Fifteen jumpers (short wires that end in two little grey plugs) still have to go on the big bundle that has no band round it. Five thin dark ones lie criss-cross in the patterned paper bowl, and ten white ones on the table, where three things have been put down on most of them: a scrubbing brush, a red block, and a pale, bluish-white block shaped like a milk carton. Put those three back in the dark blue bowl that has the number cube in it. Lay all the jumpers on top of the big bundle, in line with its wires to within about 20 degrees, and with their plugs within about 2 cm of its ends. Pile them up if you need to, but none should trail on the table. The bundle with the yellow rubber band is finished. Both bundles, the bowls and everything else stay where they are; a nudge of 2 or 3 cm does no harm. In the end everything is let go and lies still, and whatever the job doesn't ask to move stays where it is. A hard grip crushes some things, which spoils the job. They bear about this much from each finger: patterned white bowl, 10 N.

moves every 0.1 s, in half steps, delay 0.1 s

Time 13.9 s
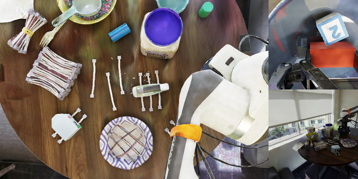C587 R560710265500600500506500400061e509626157

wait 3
R500498500500500498514
R500498500500500498510
R500498500500500500510
hold
hold
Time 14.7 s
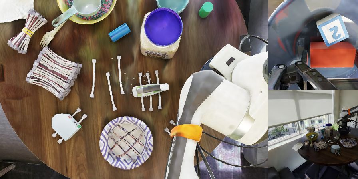C587 R560710265500600500506500400071e509626157

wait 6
R496454498
R494410495
R461388486498502500495
R430384475498506500495
R405420469496514500500
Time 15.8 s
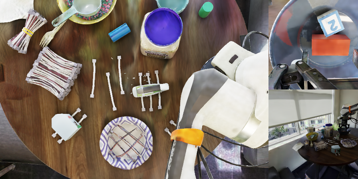C587 R560703265500600501506501400070e509625156

R393458461494520497500
R394490455494524497500
R398506450494526497500
R404508452496528496500
R408506453498528496500
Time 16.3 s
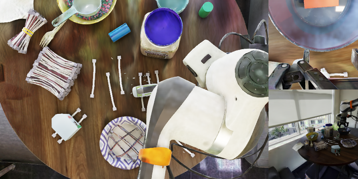C587 R539692262498600500497500400066e501615148

R408502455499528494500
R408500455499528494500
R408500457501530494500
R408500457501530494500
R410502457501528494500
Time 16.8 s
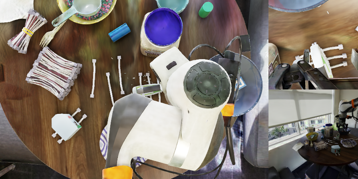C587 R523692257498600499483499401066e495609142

R412502457501528494500
R412500459501528494500
R413500461503528494500
R413500463503528494500
R413500463503528494500
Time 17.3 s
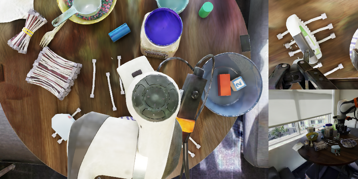C587 R504691252498600498469498405066e490605135

R415500464503528494500
R415500464503528494500
R415500466503528494500
R417500466503528494500
R417500468503530492500
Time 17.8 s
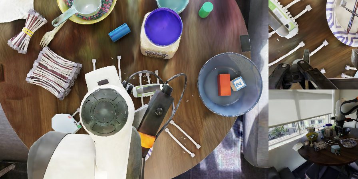C587 R484691246497600498454497411066e486602129

R417500468503530492500
R417500470503528494500
R417500470503528494500
R419500470503528494500
R420500472505528494500
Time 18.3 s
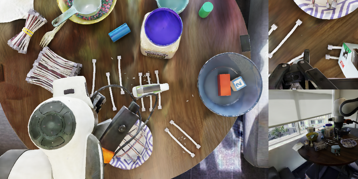C587 R465691241498600498441497419066e483600125

R428502475505526494500
R448502481505522494500
R463512484505516494500
R477522490505512494500
R485528492503508494500
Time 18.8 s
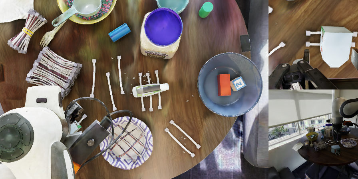C587 R451692236498600498433497426066e481600123

R489528493503506494500
R490524497503506494500
R490522499505506494500
R492520501505506494500
R492520503505506494500
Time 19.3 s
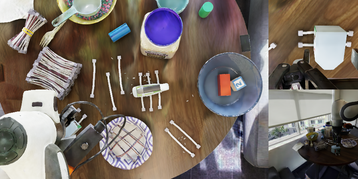C587 R448695235498600498432497427066e480600123

R492520503503506494500
R494518503502504496500
R497516506502504496500
R501512508502504496500
R503510508502504496500
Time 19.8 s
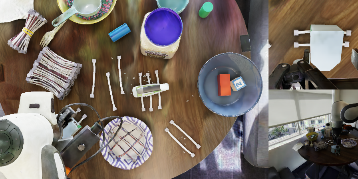C587 R446697234498600498432497427066e480600123

R503508508504504496500
R503508508504504496500
R503508506502504496500
R502506502
hold
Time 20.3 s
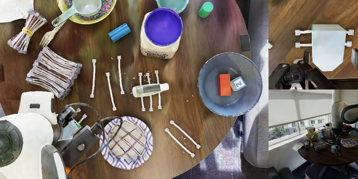C587 R446698235499600499431499428066e480600123

hold
hold
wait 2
R502516502500496500500
R502534502500494500500
R502542502500494500500
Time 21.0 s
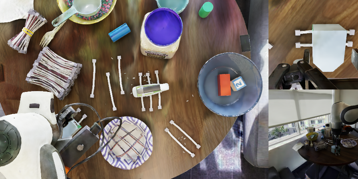C587 R446698235500600500430500428066e480600124

R502544500500494500500
R502532500500494500500
R502520500
R502508500500494500460
R502502500500494500460
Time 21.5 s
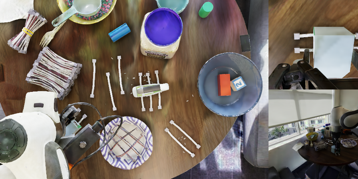C587 R446705235500600500431500428066e479601126

R502500498500494500460
R500500498500496500460
R500500498500496502460
R502500498500496502460
hold
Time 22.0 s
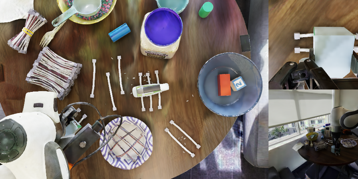C587 R446705235501600500431500427052e479601126

hold
hold
hold
R500464498
R500428498
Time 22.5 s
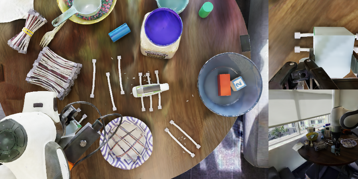C587 R447705235501600500433500426052e479601126

R500394498
R497370494
R495394491
R495430491
R495466491
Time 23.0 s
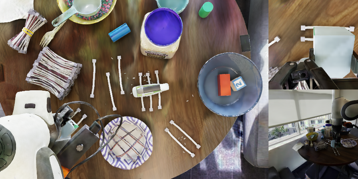C587 R447690236500600502432502426052e480599122

R493488493494500499490
R492494495494500499490
R492492499
R492492501
R492496503
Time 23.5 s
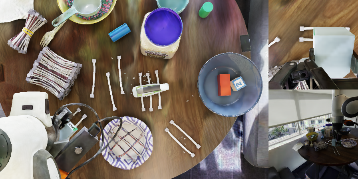C587 R447688235500600500432500426052e480599121

R494500503
R498502502
hold
hold
hold
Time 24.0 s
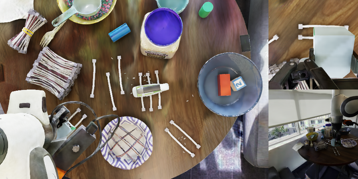C587 R446688235500600500433500426052e480599122

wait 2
R531498507500518500490
R559496514500534500490
R584494520500548500490
R596494522500554500490
R596494522500556500490
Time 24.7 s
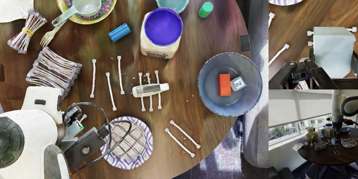C587 R454688237500600500423500437052e481599122

R595494519500558500490
R591494519500558500490
R589494519500558500490
R590496521498558500490
R590498523498558500490
